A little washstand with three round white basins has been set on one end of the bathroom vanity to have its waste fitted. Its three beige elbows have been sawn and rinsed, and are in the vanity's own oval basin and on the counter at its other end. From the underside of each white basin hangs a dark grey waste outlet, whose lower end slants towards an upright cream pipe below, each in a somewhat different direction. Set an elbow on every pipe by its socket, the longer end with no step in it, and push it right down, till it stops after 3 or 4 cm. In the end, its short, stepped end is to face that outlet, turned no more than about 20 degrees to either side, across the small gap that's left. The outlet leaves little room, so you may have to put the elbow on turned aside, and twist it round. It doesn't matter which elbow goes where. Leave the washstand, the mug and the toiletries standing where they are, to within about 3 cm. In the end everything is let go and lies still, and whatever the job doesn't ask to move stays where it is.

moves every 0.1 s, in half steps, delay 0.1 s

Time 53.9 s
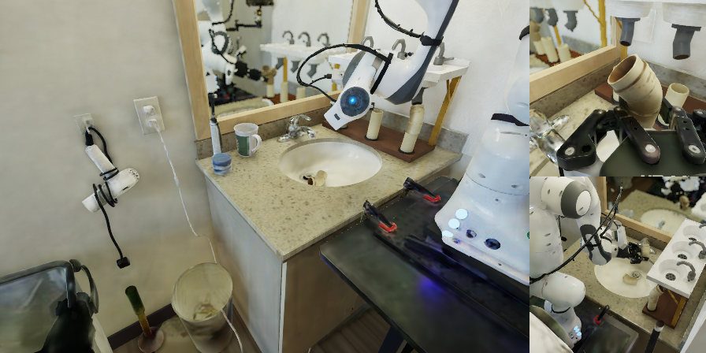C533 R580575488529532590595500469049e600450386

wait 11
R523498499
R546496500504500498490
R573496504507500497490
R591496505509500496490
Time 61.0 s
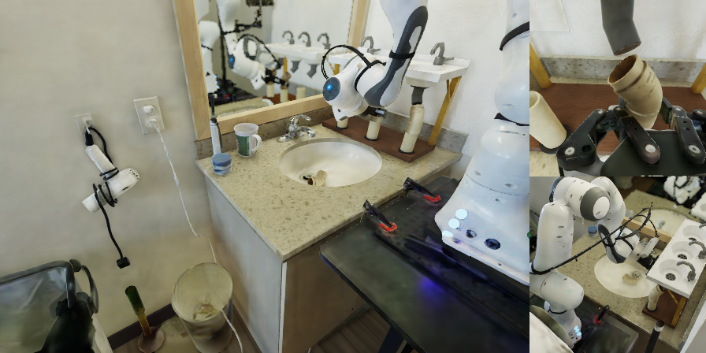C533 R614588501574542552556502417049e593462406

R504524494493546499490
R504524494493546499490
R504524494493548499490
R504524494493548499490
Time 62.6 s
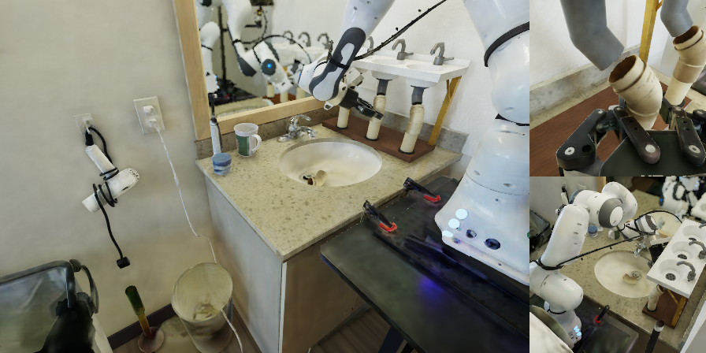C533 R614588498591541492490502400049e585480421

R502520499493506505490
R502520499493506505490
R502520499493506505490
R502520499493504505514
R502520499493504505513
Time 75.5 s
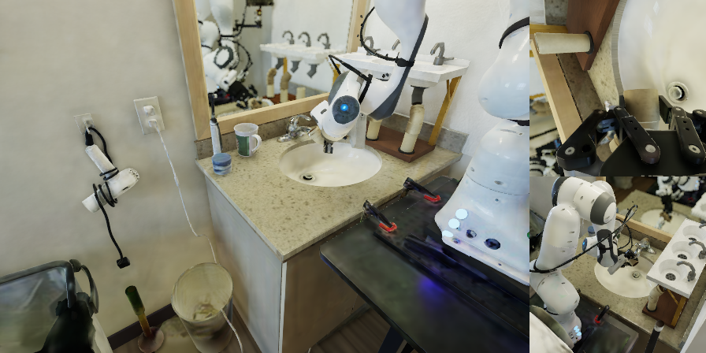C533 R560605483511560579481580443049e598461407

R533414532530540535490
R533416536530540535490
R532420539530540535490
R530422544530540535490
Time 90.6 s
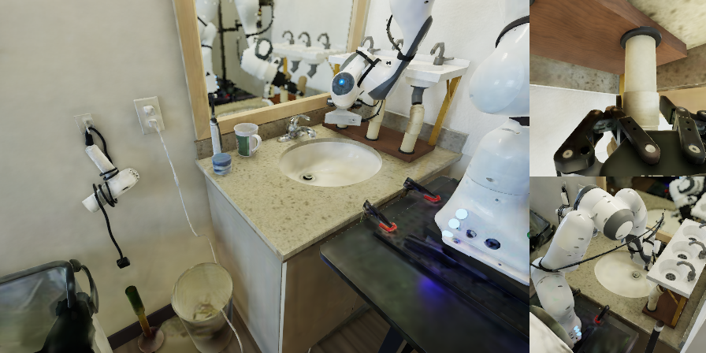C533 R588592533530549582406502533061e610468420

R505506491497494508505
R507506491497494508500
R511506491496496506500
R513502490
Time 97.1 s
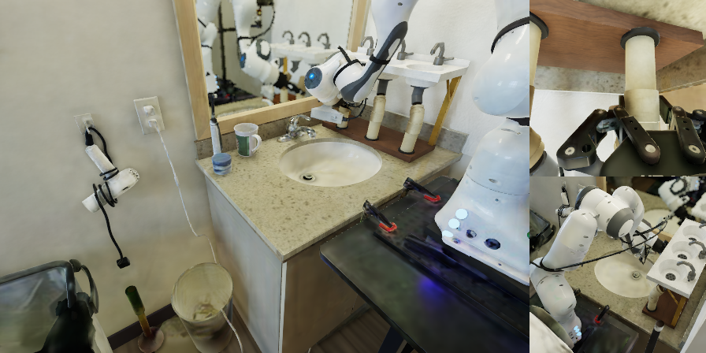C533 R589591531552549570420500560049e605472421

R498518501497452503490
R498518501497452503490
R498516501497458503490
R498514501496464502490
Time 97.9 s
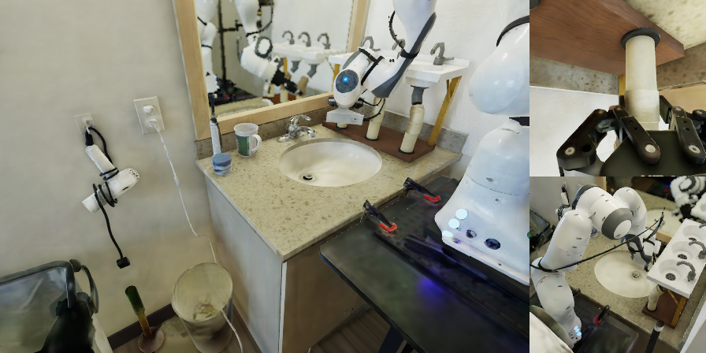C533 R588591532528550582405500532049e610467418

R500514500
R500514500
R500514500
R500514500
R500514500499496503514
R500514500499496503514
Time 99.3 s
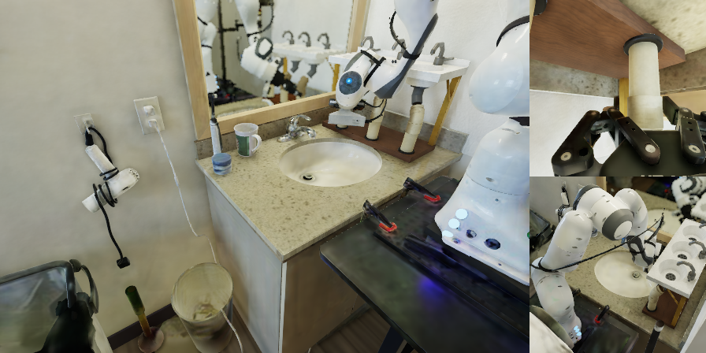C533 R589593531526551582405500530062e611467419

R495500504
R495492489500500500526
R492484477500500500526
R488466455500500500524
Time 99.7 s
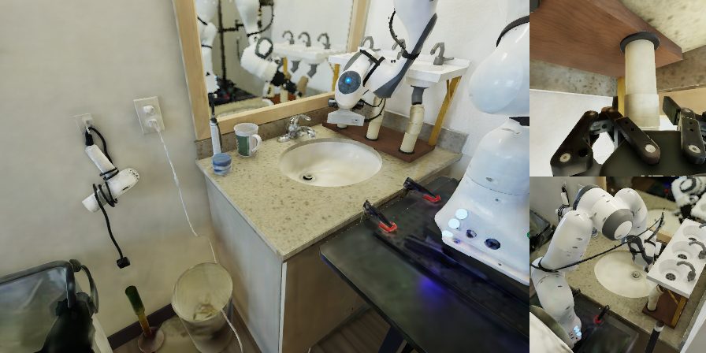C533 R588592532525551582405500530074e610467418

R485450435500500500515
R474440420500506500506
R464436411502514499500
R468444420501514497500
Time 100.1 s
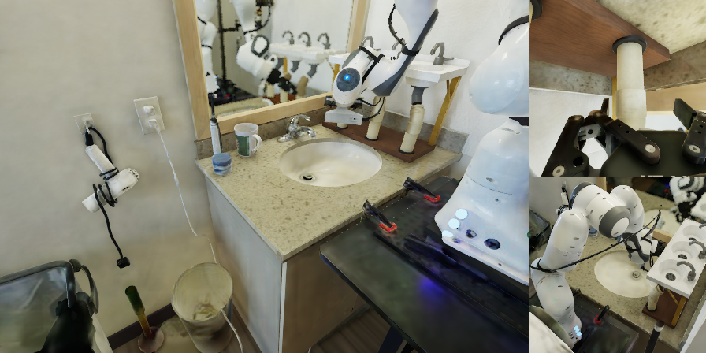C533 R582588525524552582405497530088e609464414

R463452424503518492500
R464458426502520490500
R468466431502522490500
R468468435501520491500
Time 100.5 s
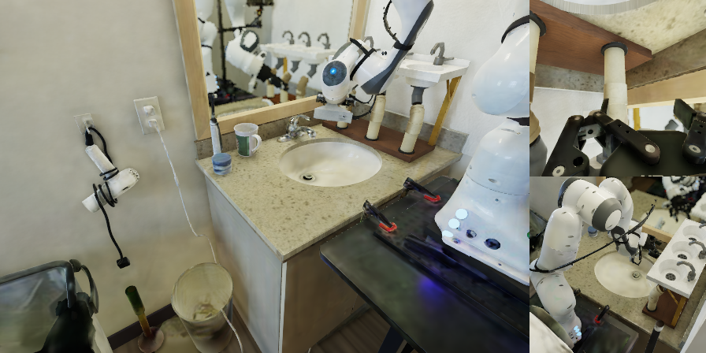C533 R571584516529552580407496536088e605460409

R475470441501520491500
R483472449501518491500
R490474456501518491500
R501478467501514491500
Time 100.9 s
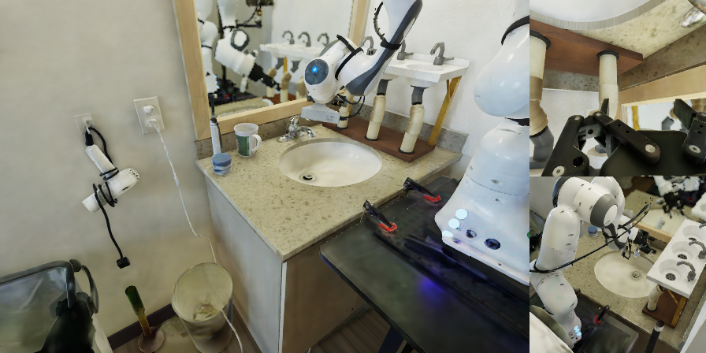C533 R564582510534552578409496542088e602460407

R504480474500512489500
R506480478500512489500
R506482478500512489500
R503484477501512491500
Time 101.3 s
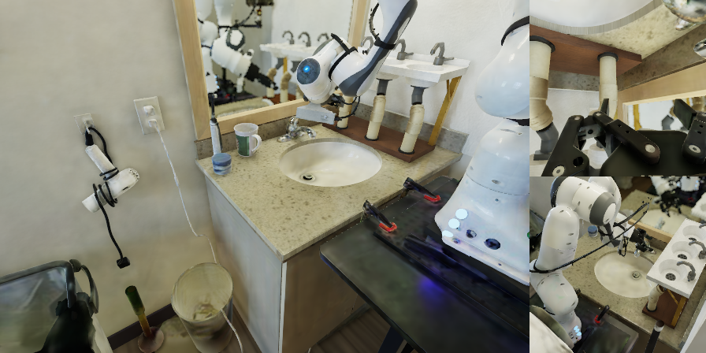C533 R561581508537552577411496545088e600459406

R501486478499512492500
R502488480499512492500
R503488481498510490500
R508490483498510490500
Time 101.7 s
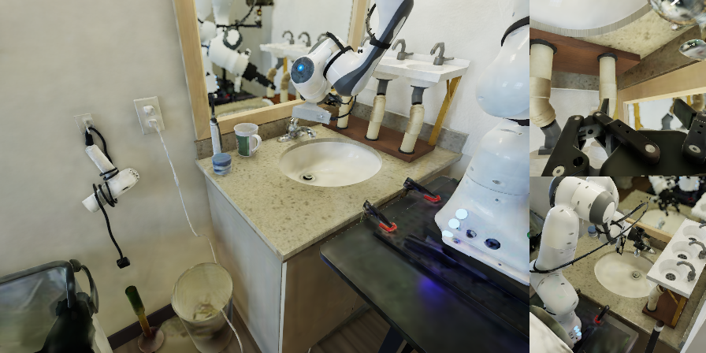C533 R559579506539551577412496547088e599459405

R513494486498508490500
R517496488498508490500
R519496490498508490500
R519496490498508490500
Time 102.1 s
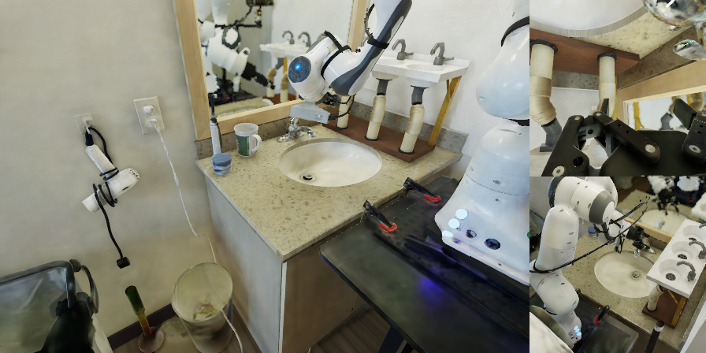C533 R558579506539551576412496548088e598459405

R518496490499506492500
R514498492499504494500
R508498494
R507500495
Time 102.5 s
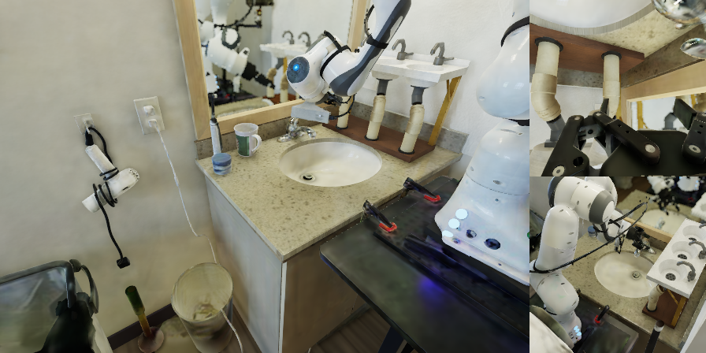C533 R560578505543550575413499550088e598459405

R503500497
hold
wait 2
R518502512500506500500
R533506527500512500500
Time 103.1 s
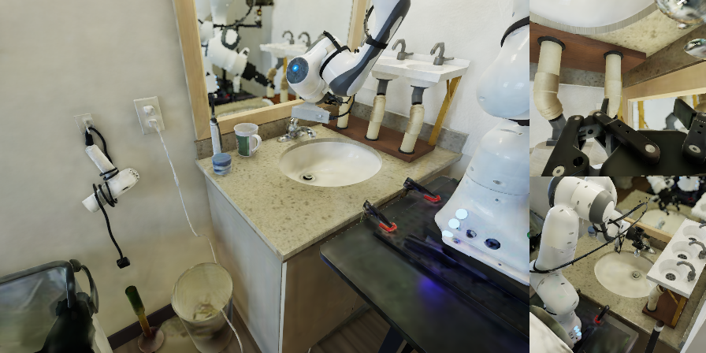C533 R561578505544550575414500551088e598460405

R553510547500518500500
R565516566498520501500
R557516563499518503500
R559520568499518503500
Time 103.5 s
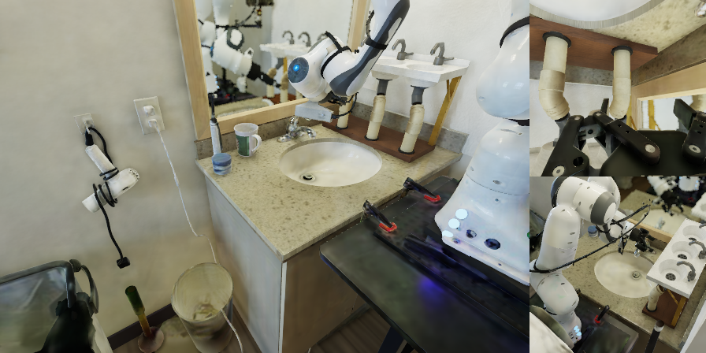C533 R569579510551549571419500558088e599461408

R558522569499518503500
R554522566499518503500
R558526569498518501500
R558530571498516501500
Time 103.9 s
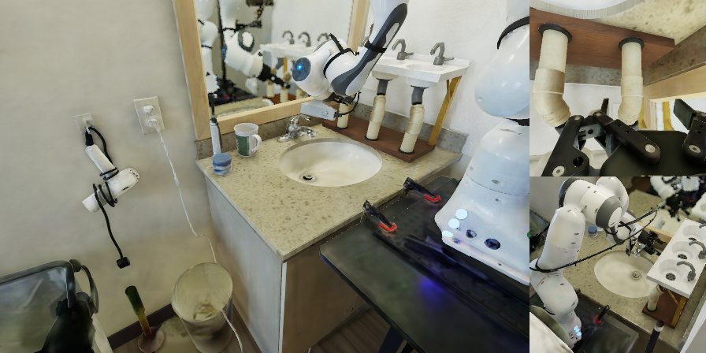C533 R578581518557549566424500565088e600465413

R549528564499514503500
R543534560499508503482
R535534552499504503482
R529534547499502503485
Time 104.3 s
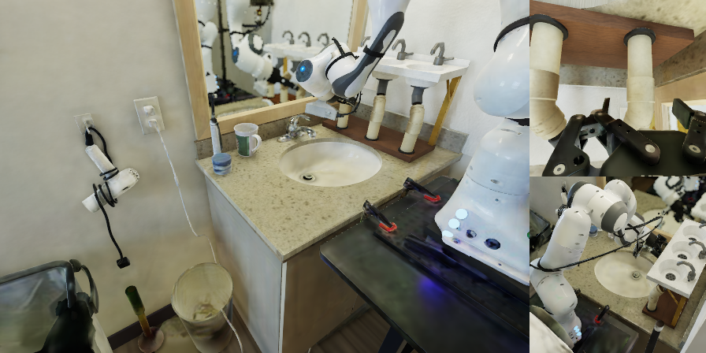C533 R586585525561550562428501570076e601469418

R521530545501498502494
R516526543
R512522543502494504500
R507516536502494504500
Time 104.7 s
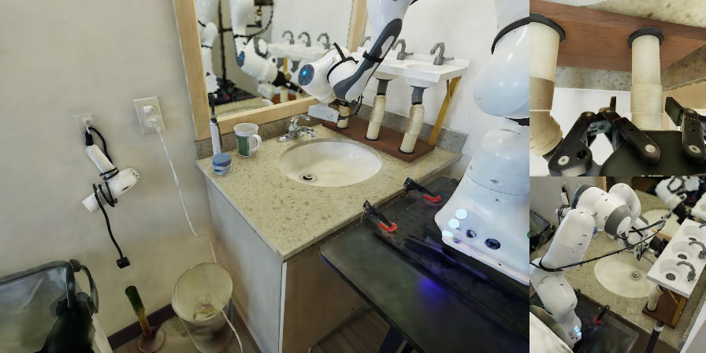C533 R589589528563549560430502571070e601472421

R503510532502494504500
R498508527502494504500
R498504525502492504460
R497504523502492504460
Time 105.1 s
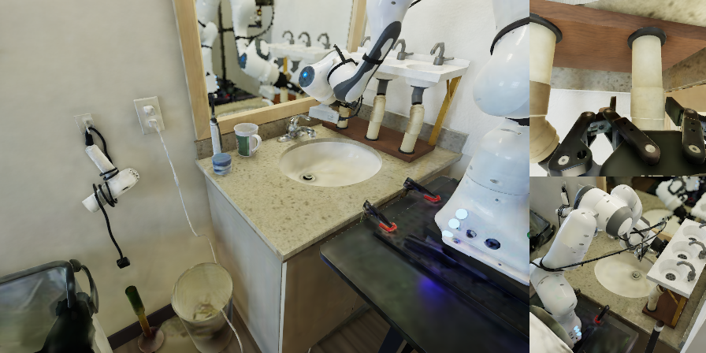C533 R590590529563549560430502571067e601473422

R497504523502492504460
R503506518502496504460
R508506509499500503460
R508506509499500503460
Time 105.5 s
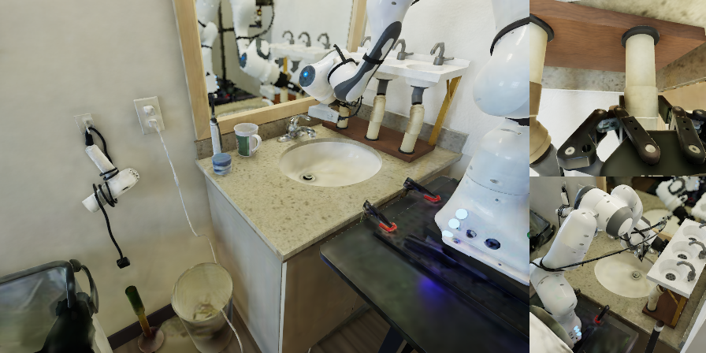C533 R589590530561549562428501570049e601473422

R508506509499500503460
R508506509
R508506509
R508506509
R508506509
R508512509499492503490
R507516510500484504490
R507522510498472505490
R507526510496464506490
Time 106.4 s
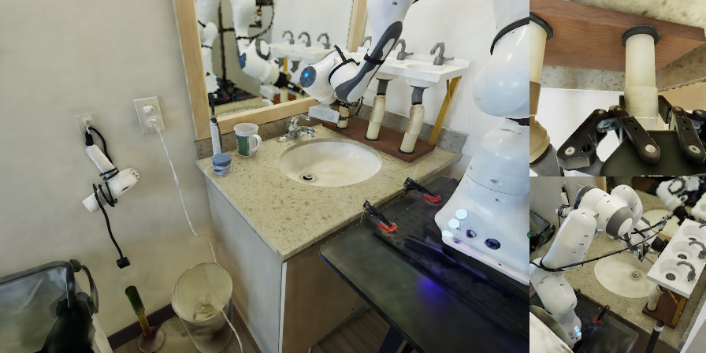C533 R588590531558549565425501566049e602472421

R505526511496458506490
R505526511496456506490
R503526512496456506490
R502524510496458506490
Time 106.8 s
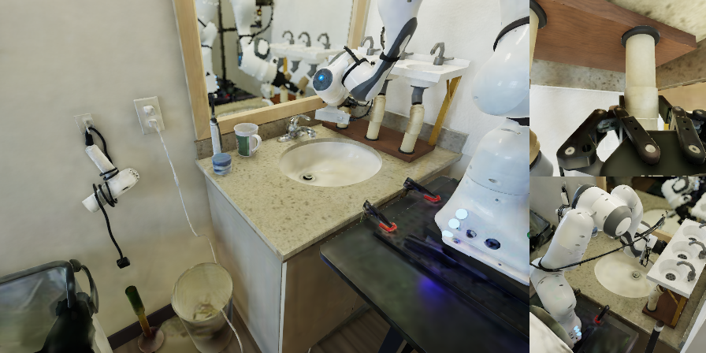C533 R588590531544549576413501549049e606469419

R502520510496462506490
R501516508496468506490
R501516506498480505490
R502514506497490503490
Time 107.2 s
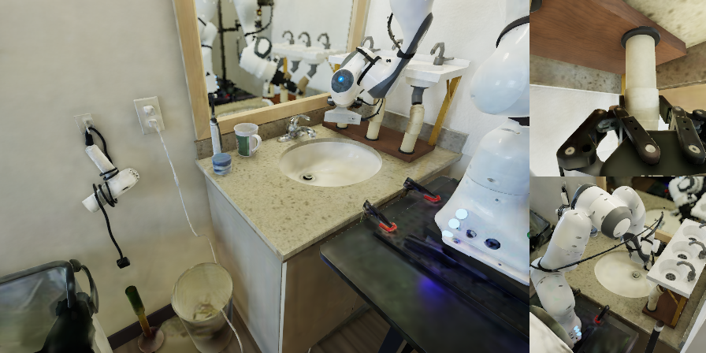C533 R588590531531550581406501535049e609467418

R502514506497496503490
R502514506
R502514506
R502514506
R502514506
R502514506
R502514506499498503514
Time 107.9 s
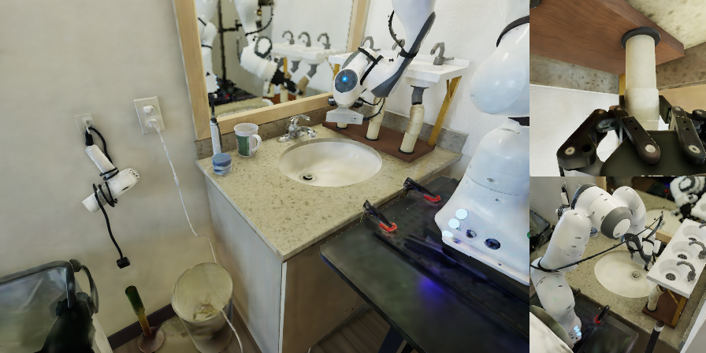C533 R588590531529550582405501533049e609467418

R502514506499498503514
R502514506499498503514
R500512504498498505508
R494504502
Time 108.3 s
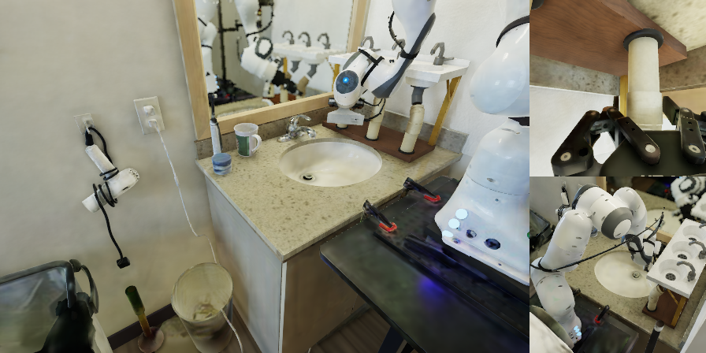C533 R590593532528551581405502532063e609467419

R492498501
R493494499
R495494498
R497494497
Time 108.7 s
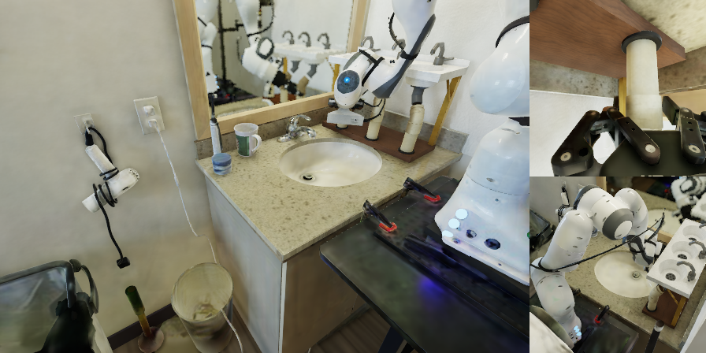C533 R589593533527552581405500532062e610468419

R497494497
R497494497
R494486485502500499526
R492476475502500499526
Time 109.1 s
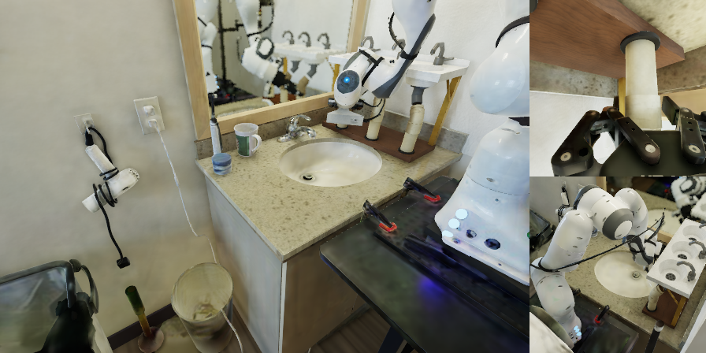C533 R588593532527552581405499531065e610467419

R487460453501500497523
R487446434501500497514
R481438415501506497505
R478436403503510497500
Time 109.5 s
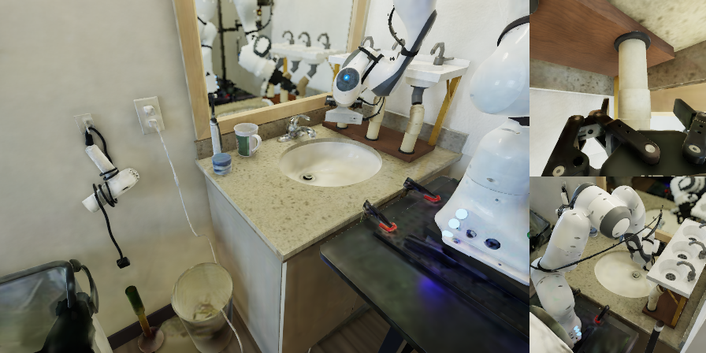C533 R584589528525552582404498530088e609464415

R486448417505510496500
R486452417506512493500
R489458418507516491500
R493466427505516491500
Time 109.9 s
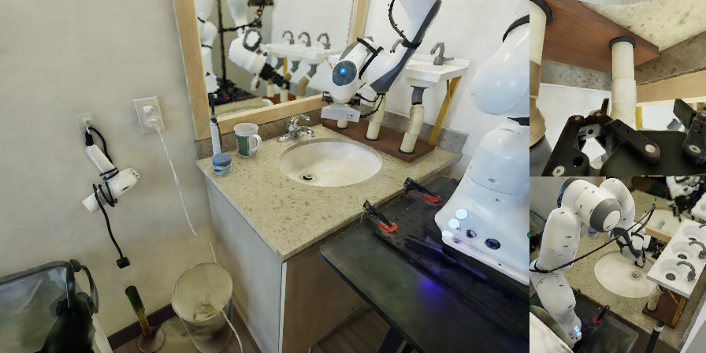C533 R579583519526551582405497531088e607459408

R493468431507516491500
R498470438505514491500
R502474443505514491500
R505476450505514491500
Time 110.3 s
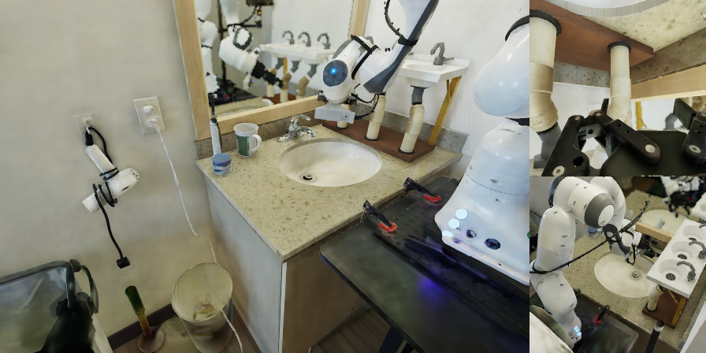C533 R573580510530549582407497536088e605456403

R511478460505512491500
R513482464503510492500
R515484468503510492500
R515484468503510492500
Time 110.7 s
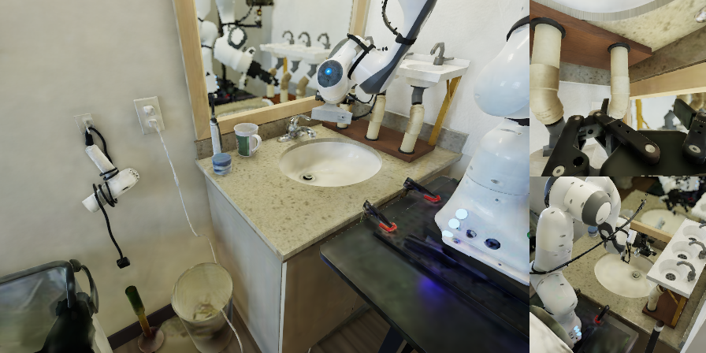C533 R572578506532548582407497538088e604455401

R512482467503510492500
R510482467503510492500
R510482467503512492500
R514484472503510492500
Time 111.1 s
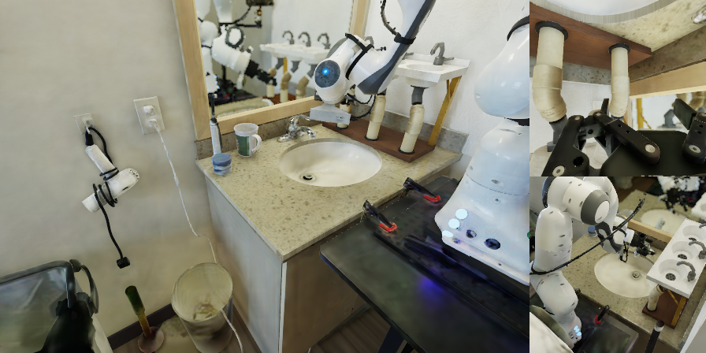C533 R570578504533548581408497539088e603455400

R518488477503508492500
R522490480501508493500
R523490484501508493500
R523488484501508493500
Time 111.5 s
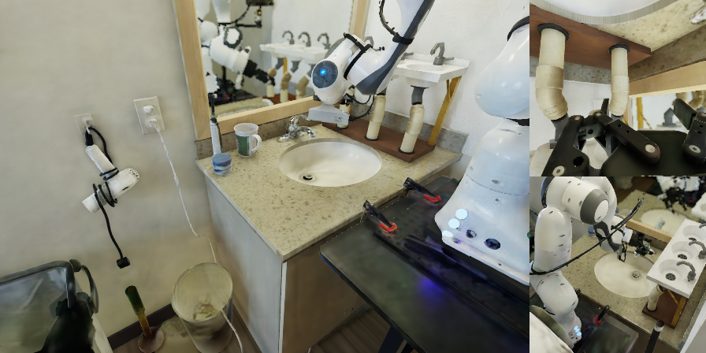C533 R570577503534547581408497540088e603454399

R523488484501508493500
R517490484501506493500
R511492489500502496500
R504496494
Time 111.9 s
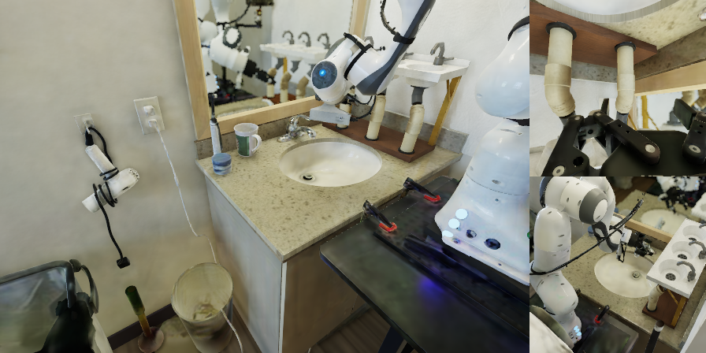C533 R572576501538546581410499543088e603454398

hold
hold
hold
hold
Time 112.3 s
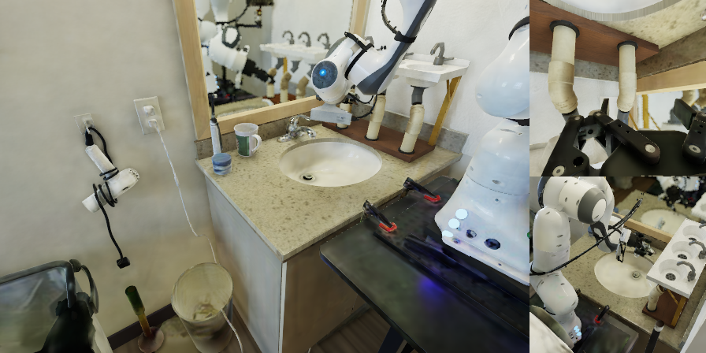C533 R573576501538546581410499543088e603454397

hold
hold
hold
hold
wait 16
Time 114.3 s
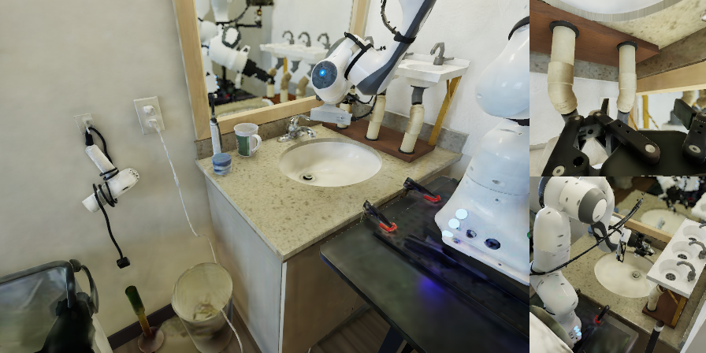C533 R573576501538546580410499543088e603454397

hold
hold
hold
hold
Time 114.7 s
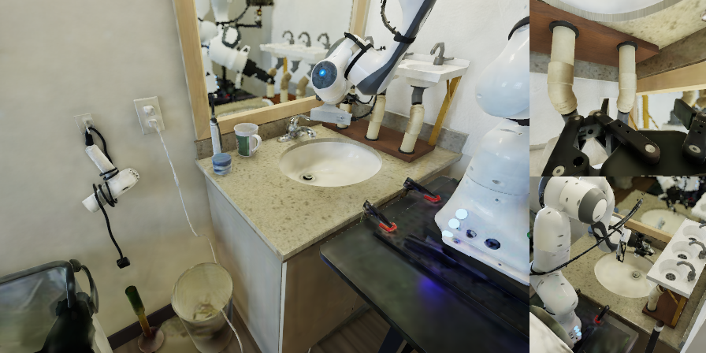C533 R573576501538546580410499543088e603454398

done
